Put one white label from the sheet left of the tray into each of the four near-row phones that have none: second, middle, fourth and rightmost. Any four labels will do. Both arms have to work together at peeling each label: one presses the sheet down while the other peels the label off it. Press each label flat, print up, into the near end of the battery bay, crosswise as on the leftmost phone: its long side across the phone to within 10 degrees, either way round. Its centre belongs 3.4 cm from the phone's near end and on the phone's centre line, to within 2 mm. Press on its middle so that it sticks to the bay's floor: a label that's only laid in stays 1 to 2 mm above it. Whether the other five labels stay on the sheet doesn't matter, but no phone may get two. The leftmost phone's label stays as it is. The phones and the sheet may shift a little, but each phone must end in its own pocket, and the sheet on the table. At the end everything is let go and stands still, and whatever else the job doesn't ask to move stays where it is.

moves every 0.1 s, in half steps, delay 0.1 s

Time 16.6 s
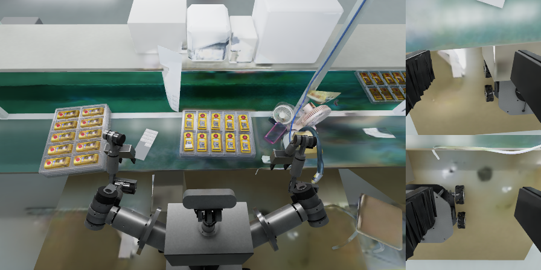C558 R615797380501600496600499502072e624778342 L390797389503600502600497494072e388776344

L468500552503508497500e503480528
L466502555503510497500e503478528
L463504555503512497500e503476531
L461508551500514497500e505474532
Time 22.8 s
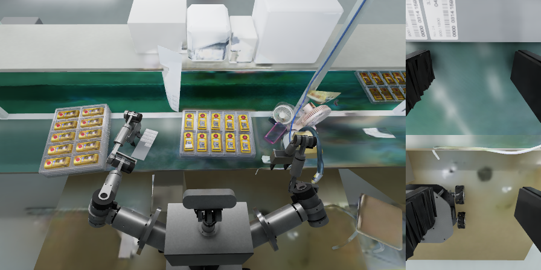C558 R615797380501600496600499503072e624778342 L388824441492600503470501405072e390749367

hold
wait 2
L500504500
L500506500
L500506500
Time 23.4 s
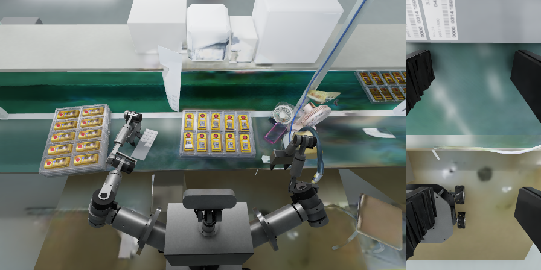C558 R615797380501600496600499503072e624778342 L388825441492600503470501405072e390749367

L500504500
L500504500
L498506499
L498504499
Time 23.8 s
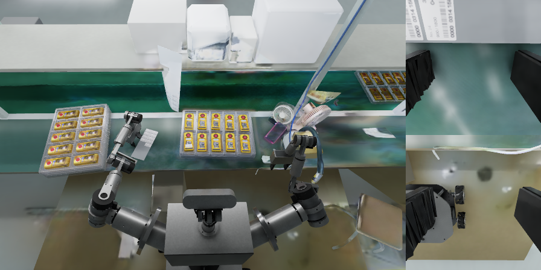C558 R615797380501600496600499503072e624778342 L388826440492600503470501405072e390749367

L500504500
L500504500
L501504498
hold
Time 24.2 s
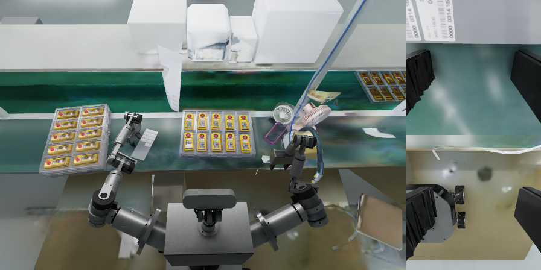C558 R615797380501600496600499503072e624778342 L388827440492600503470501405072e390749367

hold
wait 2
L504500498
L510500498
L518500497500504500500
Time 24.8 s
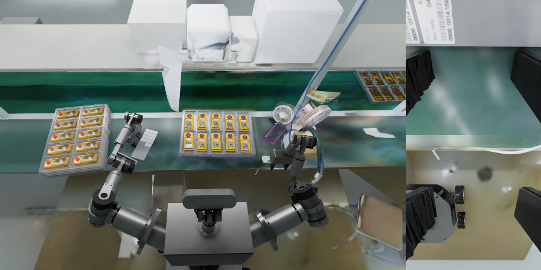C558 R615797380501600496600499503072e624778342 L389827440492600503470501405072e390750367

L525500495500508500500
L528500494500508500500
L527500496500508500500
L515502497
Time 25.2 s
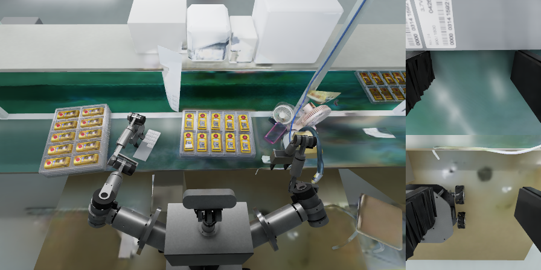C558 R615797380501600496600499503072e624778342 L394827439493600504465501406072e391752366

L517502495500504500500
L523500493500506500500
L526500493500508500500
L526500493500508500500
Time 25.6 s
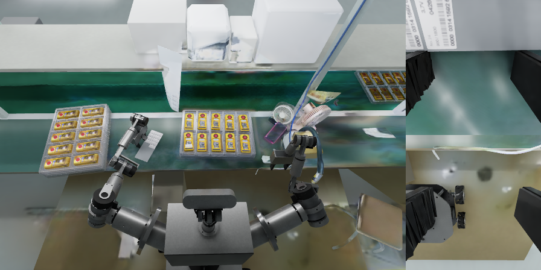C558 R615797380501600496600499503072e624778342 L398827438492600504461501408072e392753365

L517500495
L517502495500504500500
L523500493500506500500
L528500491498508499500
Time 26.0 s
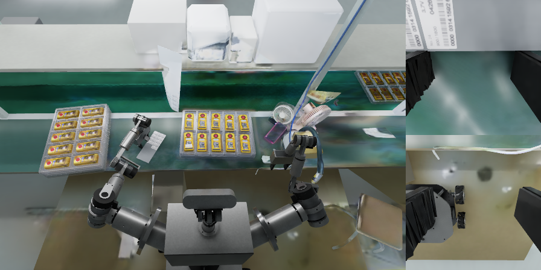C558 R615797380501600496600499503072e624778342 L403827437493600505457501410072e394755364

L528502491498508499500
L517500495
L513500490500494500500
L518500481500484500500
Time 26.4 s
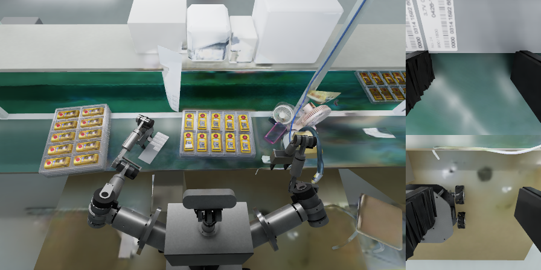C558 R615797380501600496600499503072e624778342 L407827436493600504454501411072e395756364

L513500487500488500500
L513502487500490500500
L520502482500486500500
L513502487500490500500
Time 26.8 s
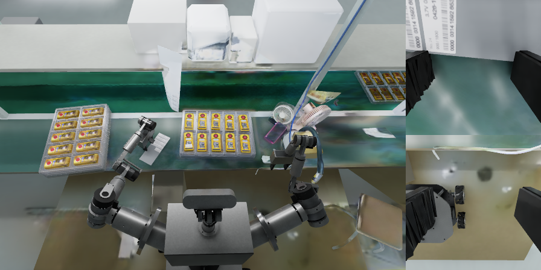C558 R615797380501600496600499503072e624778342 L411827432492600504464501407072e396758362

L514500489500488500500
L521500486500484500500
L516502490500490500500
L516502490500490500500
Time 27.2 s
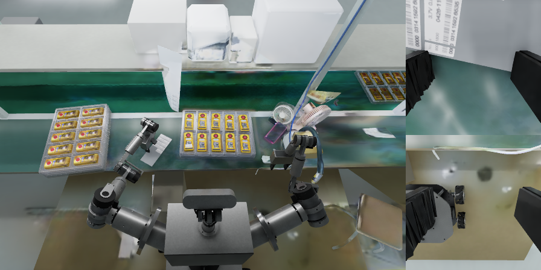C558 R615797380501600496600499503072e624778342 L414827430492600503473501404072e397760361

L520500485500484500500
L517500488500488500500
L515500491500492500500
L518500491500488500500
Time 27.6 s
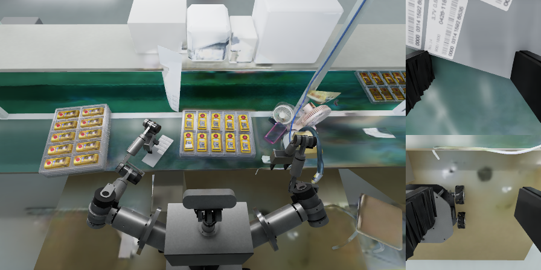C558 R615797380501600496600499503072e624778342 L418827427491600503482501402072e399762360

L518502491500488500500
L511500496500494500500
L511500496500494500500
L512500494500492500500
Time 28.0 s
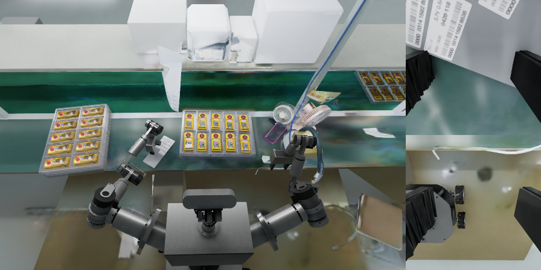C558 R615797380501600496600499503072e624778342 L420827426491600502489501401072e401762360

L513500493500492500500
L511500493500492500500
L509502495498494499500
L505502497
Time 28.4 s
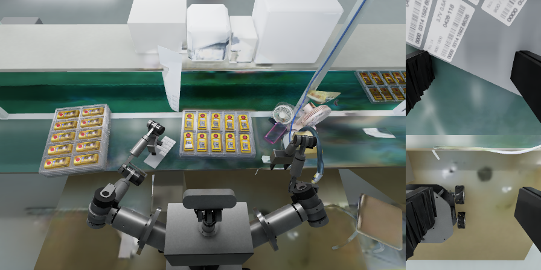C558 R615797380501600496600499503072e624778342 L423827425491600501495501400072e402763359

hold
L500488500
L497476500
L496472502
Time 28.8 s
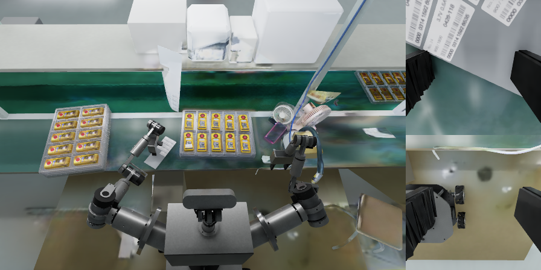C558 R615797380501600496600499503072e624778342 L423826424491600500496500400072e402763360

L497480500
L500492500
hold
hold
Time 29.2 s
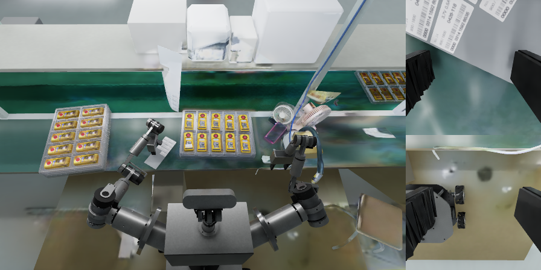C558 R615797380501600496600499503072e624778342 L423823424491600500495500400072e401762360

hold
L496502502501506498500e494502498
L487504503501522498500e484504495
L479504504500540500500e475504493
L473506501500548500500e468504492
L472508500502550501500e465506489
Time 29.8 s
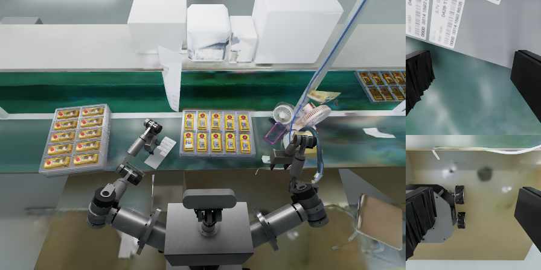C558 R615797380501600496600499503072e624778342 L420823424493600502474500404072e398763359

L474508497500544503500e470504489
L483504496499526502500e482502493
L493502499500508500500e494500498
hold
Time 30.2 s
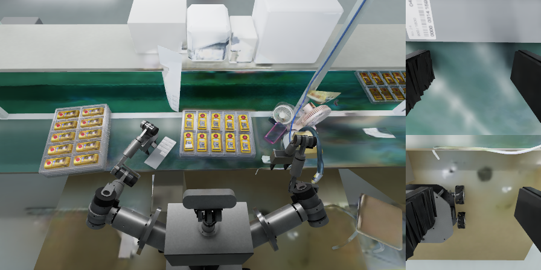C558 R615797380501600496600499503072e624778342 L416824424493600504449500414072e393763358

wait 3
L500502500
L500504500
L501504498
L501506498
